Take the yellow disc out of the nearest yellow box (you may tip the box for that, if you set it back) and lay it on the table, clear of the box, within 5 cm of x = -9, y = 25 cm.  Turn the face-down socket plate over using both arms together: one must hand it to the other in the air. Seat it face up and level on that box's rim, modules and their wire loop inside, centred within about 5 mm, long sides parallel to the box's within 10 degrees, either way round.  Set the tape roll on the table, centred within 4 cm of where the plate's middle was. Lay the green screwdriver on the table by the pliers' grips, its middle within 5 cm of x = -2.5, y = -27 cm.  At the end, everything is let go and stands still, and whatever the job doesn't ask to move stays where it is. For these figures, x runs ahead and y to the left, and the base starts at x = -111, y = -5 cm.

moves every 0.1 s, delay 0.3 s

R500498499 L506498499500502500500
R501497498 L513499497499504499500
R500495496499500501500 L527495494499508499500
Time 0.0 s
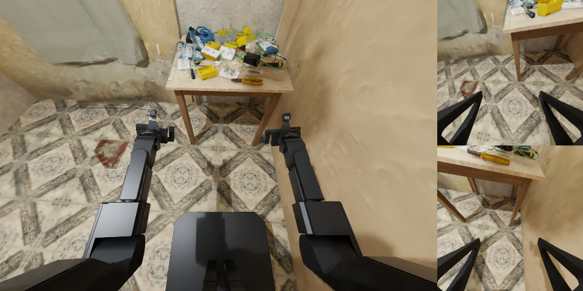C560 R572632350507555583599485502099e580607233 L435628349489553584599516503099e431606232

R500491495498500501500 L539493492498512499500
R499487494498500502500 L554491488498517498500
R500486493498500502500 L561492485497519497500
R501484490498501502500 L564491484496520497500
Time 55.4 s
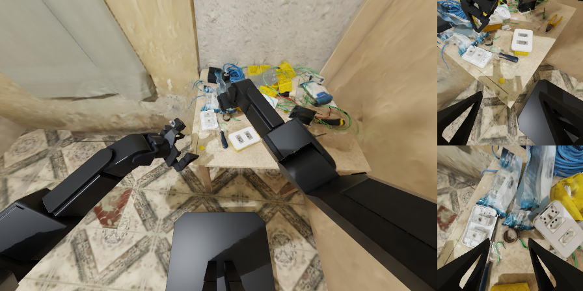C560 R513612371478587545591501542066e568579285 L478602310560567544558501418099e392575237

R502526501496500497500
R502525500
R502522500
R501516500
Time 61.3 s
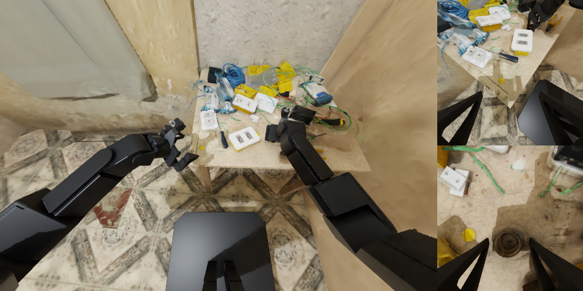C560 R569630339507591542598500483069e598591250 L478602310560567544558501418099e392575237

R499495498
R499492497
R497479497
R495469498
R486461508502501500500
R480457517501502500500
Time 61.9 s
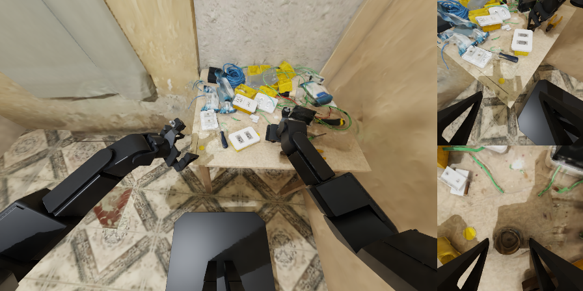C560 R569628338507591540598500482069e598590250 L478602310560567544558501418099e392575237

R464462531500502502500e482486550
R452473538498503503500e470484558
R445489542493503502500
R444499542490505502500
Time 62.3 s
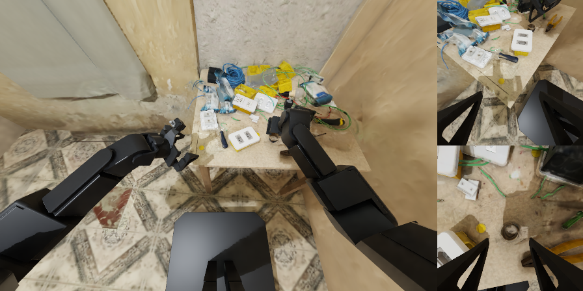C560 R566616339509592537598499478069e597588257 L478602310560567544558501418099e392575237

R446505539489504502500
R455506539490504500500
R460518529489505502500
R465525523489505503500
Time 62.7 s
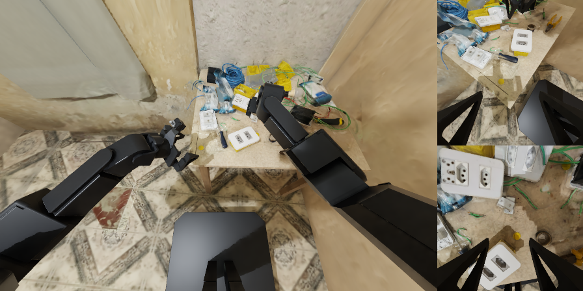C560 R545611355506596528596502473069e583579280 L478602310560567544558501418099e392575237

R478529515490504502500e464478521
R486529509491503502500e472479517
R496521506494502498500
R494516501495502500500
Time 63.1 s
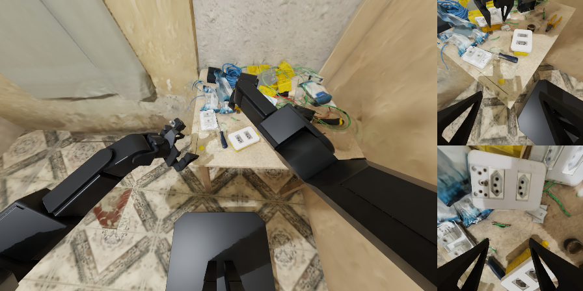C560 R529617366504599517595502468069e564570293 L478602310560567544558501418099e392575237

R491507500
R493500500
R495496502
R495496502
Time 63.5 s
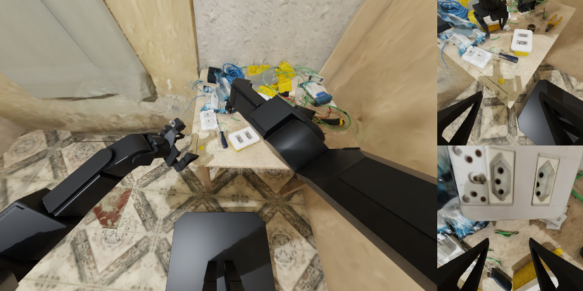C560 R527625368505599510594499466069e557565297 L478602310560567544558501418099e392575237

R495496502
R495496502
R495496501
R496498500
R498499500
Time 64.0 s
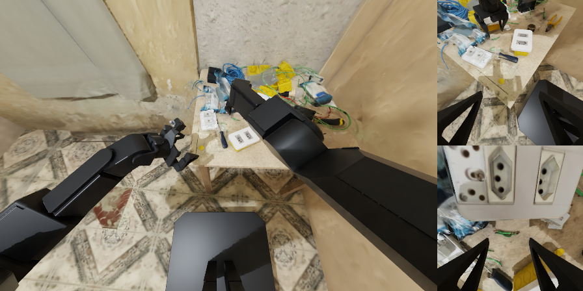C560 R527626368504599509594499465069e556565298 L478602310560567544558501418099e392575237

hold
hold
R499503500499500501500
R499506500
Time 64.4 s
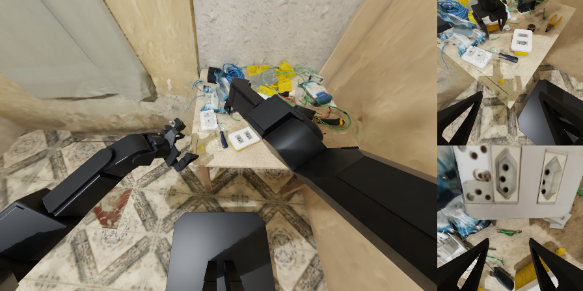C560 R526625368504599509594500466069e556564298 L478602310560567544558501418099e392575237

R499512498497501501500
R499516497495501501500
R500516497495501501500
R502514497497501500500
R504511497
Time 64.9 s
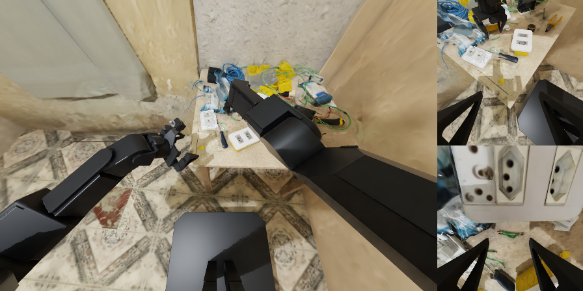C560 R525628369502600508594501466069e554564298 L478602310560567544558501418099e392575237

R503508497
R501504499
R501502499
R501502498
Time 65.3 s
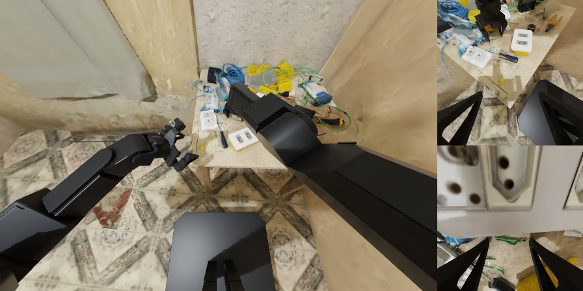C560 R525632368502600505594500466069e552562299 L478602310560567544558501418099e392575237

R501502498
R501502498
R501502498
Re501496502
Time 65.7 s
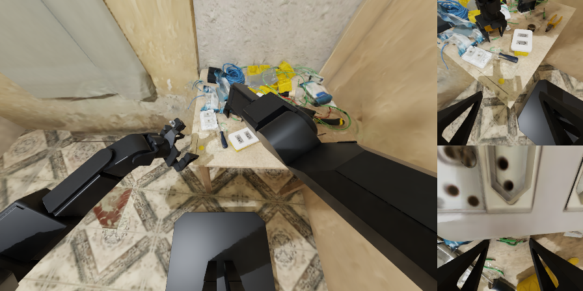C560 R525632368502600505594500466069e551561300 L478602310560567544558501418099e392575237

hold
R503501500
hold
R499502498
R499502498
R500502498
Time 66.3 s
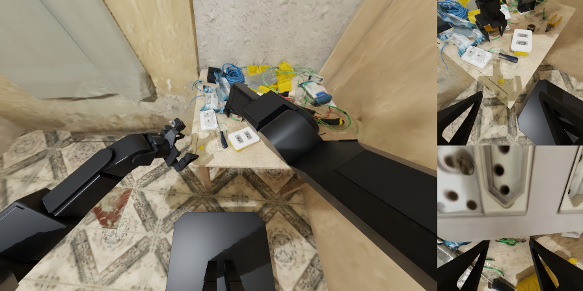C560 R525632369502600505594500465070e552560300 L478602310560567544558501418099e392575237

hold
hold
hold
R500501500500500500481
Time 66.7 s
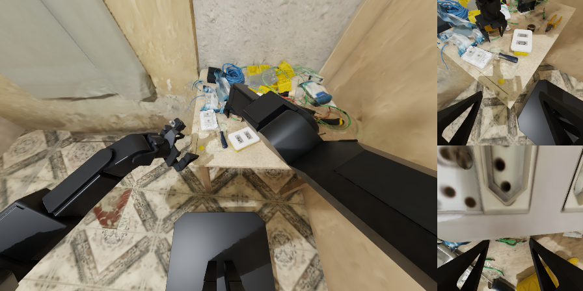C560 R525632368502600505594500465070e552560300 L478602310560567544558501418099e392575237

R500501500500500500481
R500501500499500500490
hold
hold
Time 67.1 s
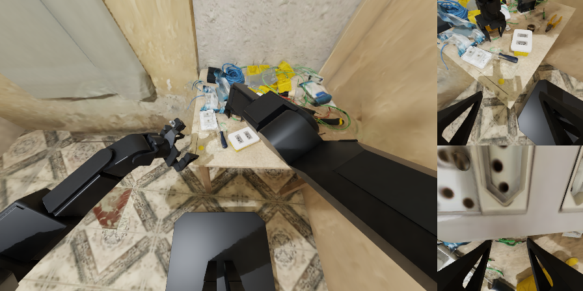C560 R525632369502600505594500465055e552560300 L478602310560567544558501418099e392575237

hold
hold
R500501499
R500500497500498500500
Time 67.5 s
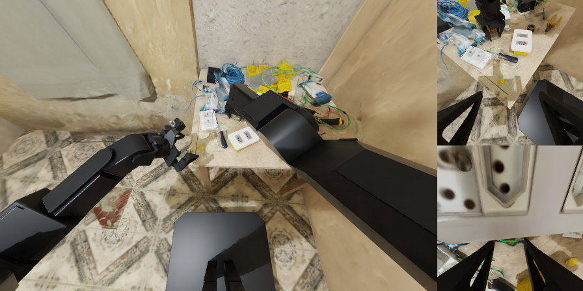C560 R525632369502600505594500465050e551560301 L478602310560567544558501418099e392575237

R500500496500497500500
R499500495501493500500
R500500494501490500500
R500500493501488499500
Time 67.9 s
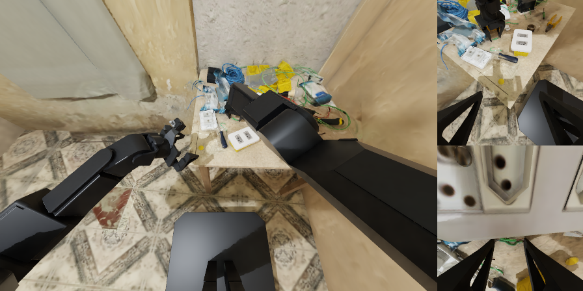C560 R524632368501600504594500466050e552560300 L478602310560567544558501418099e392575237

R501500492501487499500
R501499494501489500500e516503497
R502500495501492500500e514500499
R503499498501496498500
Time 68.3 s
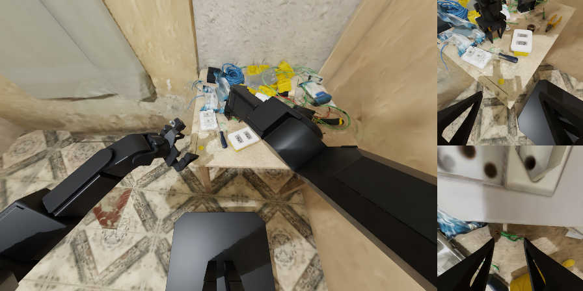C560 R523632366500600504598501480050e556564298 L478602310560567544558501418099e392575237

hold
hold
hold
hold
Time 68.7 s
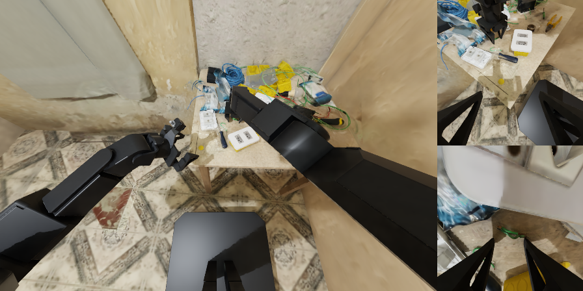C560 R523632364500600505599501488050e560565298 L478602310560567544558501418099e392575237

hold
hold
hold
hold
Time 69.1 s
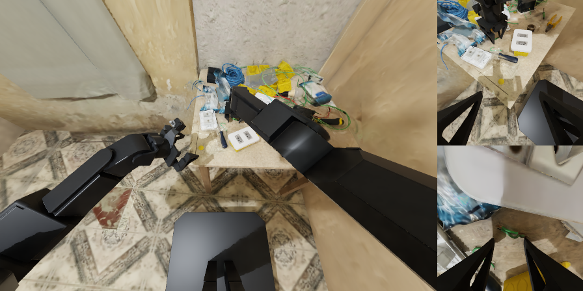C560 R523632364500600505599501489050e560565298 L478602310560567544558501418099e392575237

R502500502500503500515
R502500503500506500515
R501499506500512500509
R502499508500516500500
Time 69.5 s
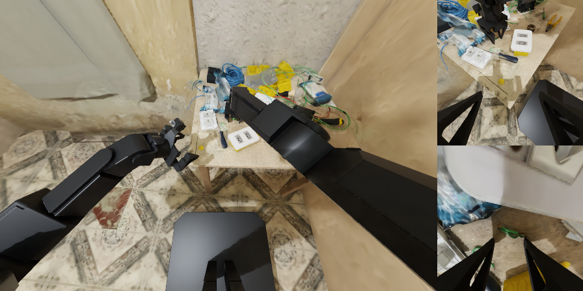C560 R523632364500600505599500488053e560565298 L478602310560567544558501418099e392575237

R503500509500517500500
R500500500500500500500 B500500500
R500500500500500500500
R504501503505503499500
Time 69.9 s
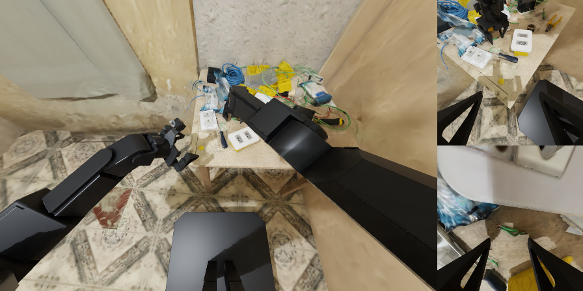C560 R524632365501600506597500477064e558564298 L478602310560567544558501418099e392575237

R501500502500503501500
R497498502
R497498502
R498496502
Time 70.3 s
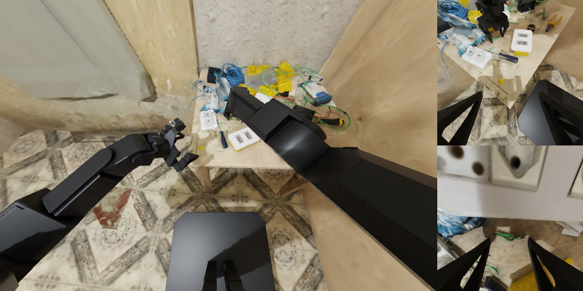C560 R525632366503600508597499474065e558565298 L478602310560567544558501418099e392575237

R498494501
R498493501500502501500
R497489504
R497488507500504502500
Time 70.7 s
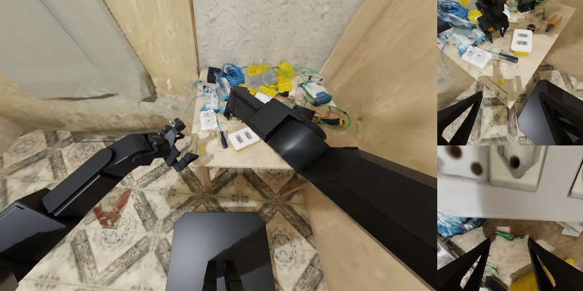C560 R525632365503600507597499474065e558564298 L478602310560567544558501418099e392575237

R498489508500507502500
R497491510499509502500
R491492510500508503500
R491496506499506502500
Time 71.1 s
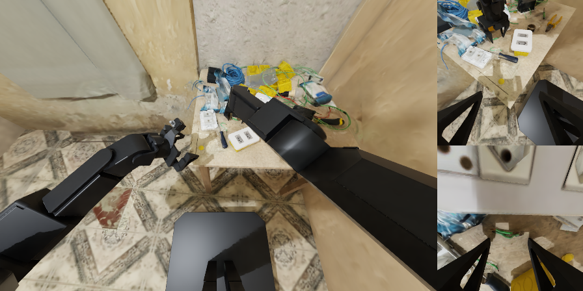C560 R526631365503600505595499469065e557564298 L478602310560567544558501418099e392575237

R494500504499503502500e491488507
R496502503
R499500504
R497499503
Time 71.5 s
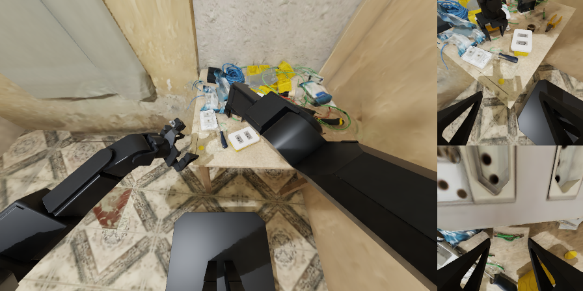C560 R525631367501600504592501460065e554561300 L478602310560567544558501418099e392575237

R496500502
R496499502
R496498503
R496498503
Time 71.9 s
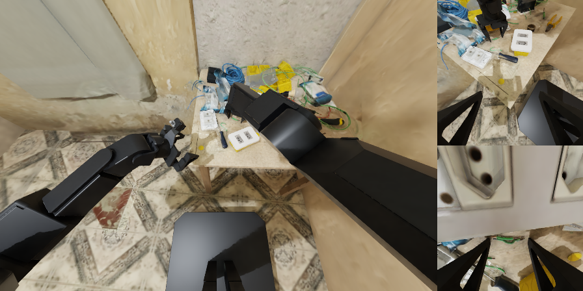C560 R525632367500600503591501458065e552559301 L478602310560567544558501418099e392575237

R497498503
R497497503
R497497504
R496497503
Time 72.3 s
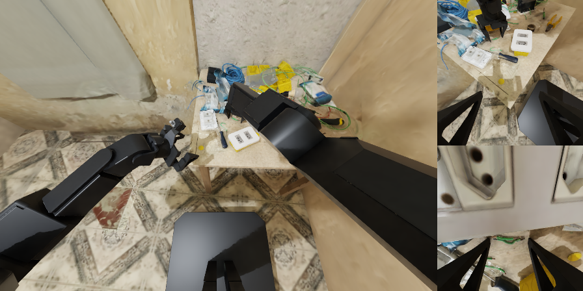C560 R525632367501600503591501459065e552558301 L478602310560567544558501418099e392575237

R497497503
R497497504
R496497503
R497498502
R497498502
R497498502
R497499500
R497500500
R497499501
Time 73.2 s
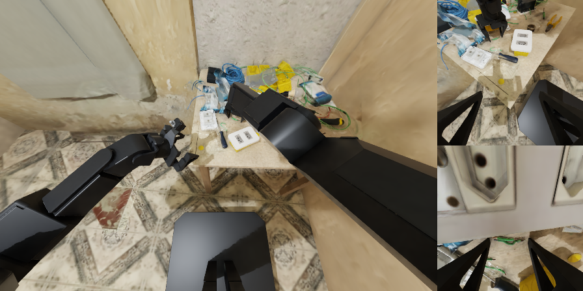C560 R525632368501600504591501459065e552558301 L478602310560567544558501418099e392575237

R497499500
R498500499
R497499500
R498498501
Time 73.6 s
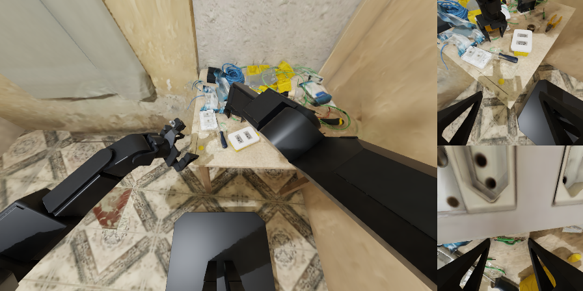C560 R525632368501600504591500459065e552558302 L478602310560567544558501418099e392575237

R498498501
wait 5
R498500500500500500495
R497500500500500500495
R497501499500500500495
R500501498500501500495
R505501499499501499495
R506500500499501499495
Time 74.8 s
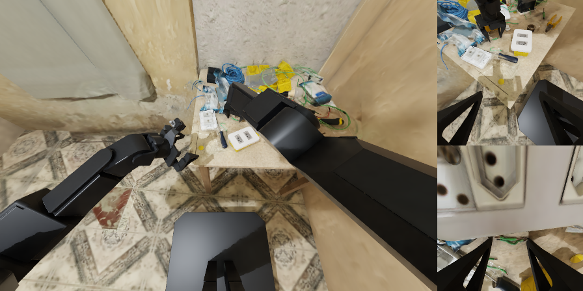C560 R523632368500600505592501460060e551558302 L478602310560567544558501418099e392575237

R507502499499501499495
R506501499500501499495
R504501500500501499495
R504500501500500499495
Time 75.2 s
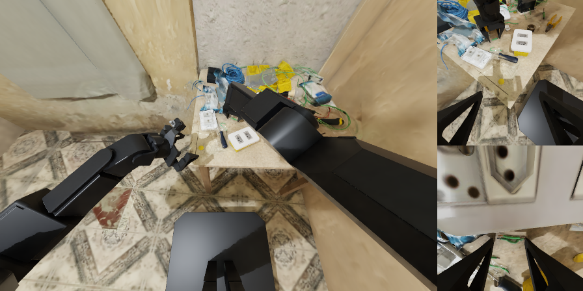C560 R523632368500600505592502460052e550558301 L478602310560567544558501418099e392575237

R503500500500500500495
R502501500500500500495
R503499501500500499495
R501500500500500500495
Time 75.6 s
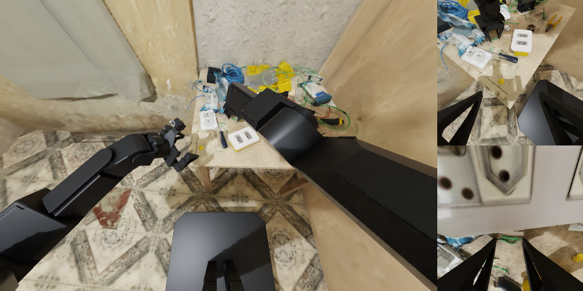C560 R523632368501600504591501459044e551558301 L478602310560567544558501418099e392575237

R500501500500500500495
R500500500500500500495
R500500500500500500495
R499500499500500500495
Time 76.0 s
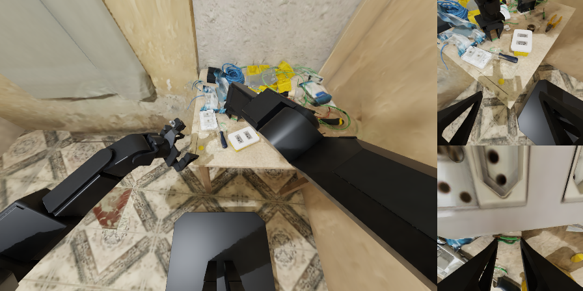C560 R524632368501600505591501460038e551558302 L478602310560567544558501418099e392575237

R499499500500500500508
hold
R500499499
R499500497500499500500
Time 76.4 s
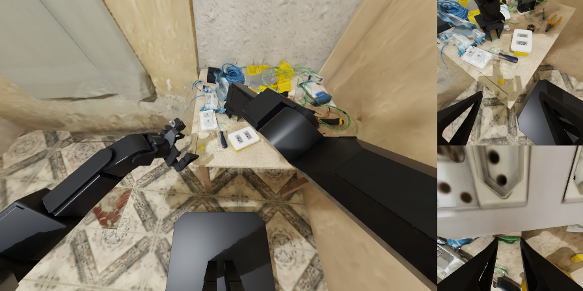C560 R524632368501600505591501460038e551558301 L478602310560567544558501418099e392575237

R500499497500495500500
R501501493500493500500
R502502492501490499500
R500502492501487499500
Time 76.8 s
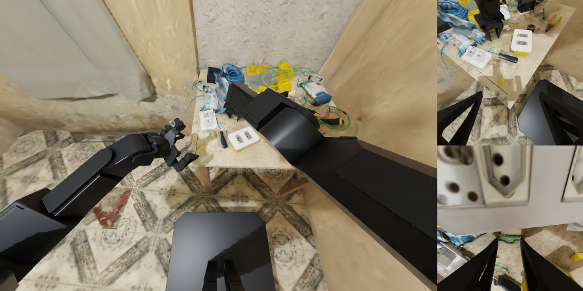C560 R523631368500600505592502461038e552559301 L478602310560567544558501418099e392575237

R498501493501486500500
R498500494501486500500
R500500494500489499500
R501501494500492499500
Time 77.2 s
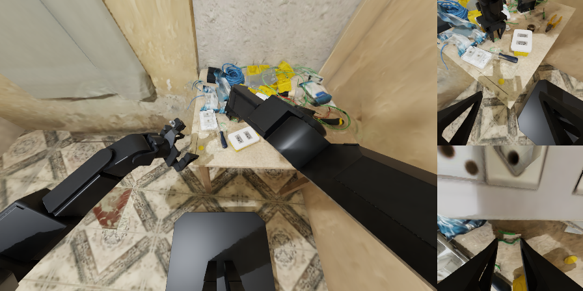C560 R524632365499600504596502474038e557563299 L478602310560567544558501418099e392575237

R499501497501496499500
R500502497e503498501
R499503497e502497502
hold
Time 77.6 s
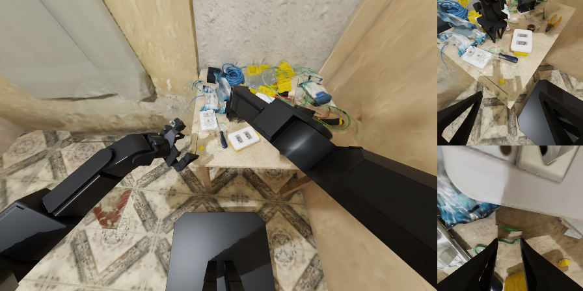C560 R523631364499600505599502486038e561564298 L478602310560567544558501418099e392575237

hold
hold
hold
R500500499499500500521
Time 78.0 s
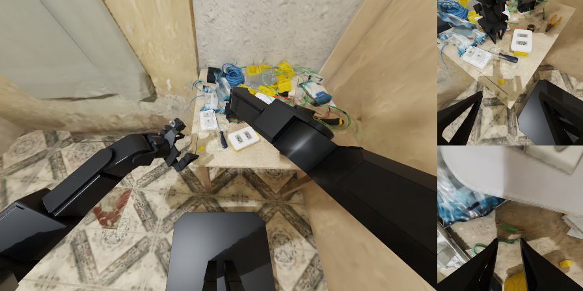C560 R523632363499600505599501487038e562564298 L478602310560567544558501418099e392575237

R500500499499500500521
R501500500500500500514
hold
hold
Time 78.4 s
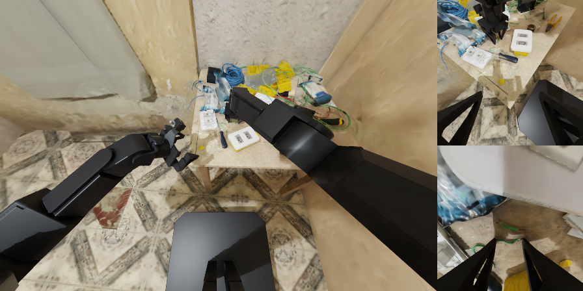C560 R523632363499600505599501488051e561564298 L478602310560567544558501418099e392575237

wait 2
R501497500
R502494500
R501481501504500500500
R498467502508499501500
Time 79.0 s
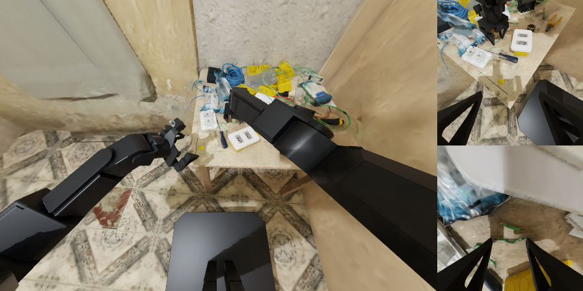C560 R523632363499600505599501488058e562564298 L478602310560567544558501418099e392575237

R497454501514496501500
R499449497517496501500
R511453487518494501500e549498489
R522458481518493501500e556495485
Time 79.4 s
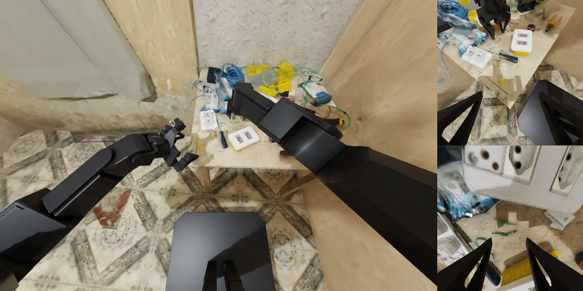C560 R526624364501599511599500485059e568563298 L478602310560567544558501418099e392575237

R538466473517492499500
R544473469516492499500
R539481467513492499500
R535482471512493499500
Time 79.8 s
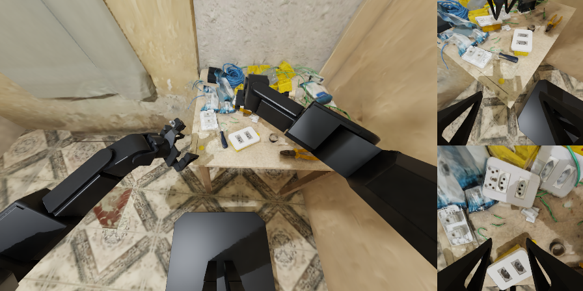C560 R536607360502594533599502489059e587562293 L478602310560567544558501418099e392575237

R520481482510495501500
R513485488507497501500
R501491495504497502500e509496494
R497495497502498502500e504496499
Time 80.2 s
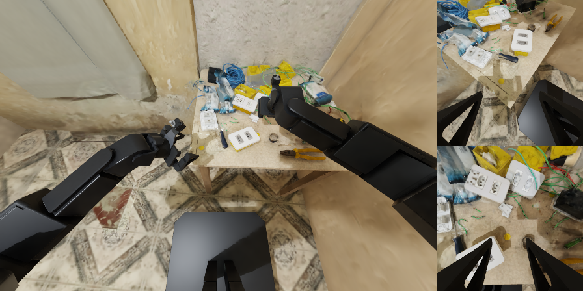C560 R554601349502587548600499497059e608562280 L478602310560567544558501418099e392575237

R497496499
R496496500
R495495501
R495495501
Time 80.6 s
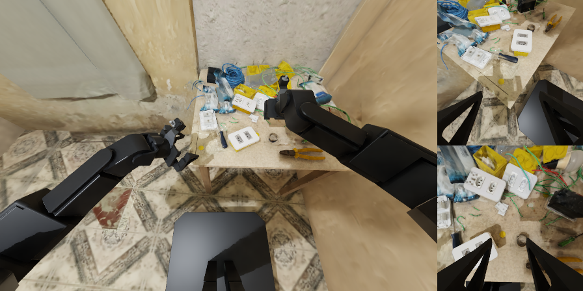C560 R557600347500586551600501499059e614561276 L478602310560567544558501418099e392575237

R496496501
R497496501
R498497501
R498498501
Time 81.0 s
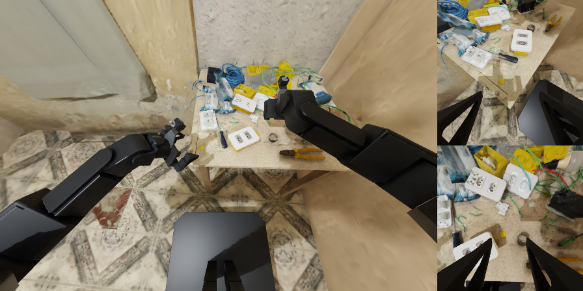C560 R557599346500586552600501500059e614561276 L478602310560567544558501418099e392575237

hold
hold
hold
hold
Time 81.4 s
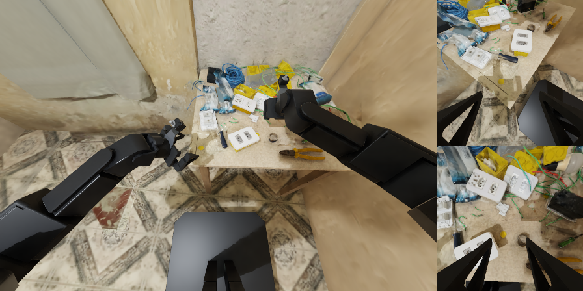C560 R556599347499585552600501500059e614561276 L478602310560567544558501418099e392575237

hold
hold
hold
hold
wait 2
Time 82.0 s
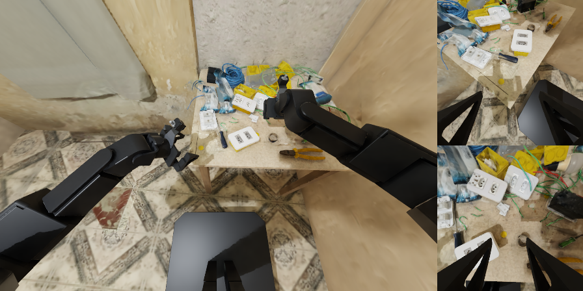C560 R556599347499585552600501500059e613561276 L478602310560567544558501418099e392575237

hold
hold
hold
hold
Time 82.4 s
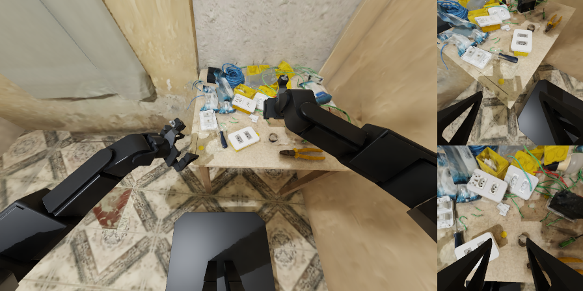C560 R556599347499585552600501500059e613561276 L478602310560567544558501418099e392575237

done
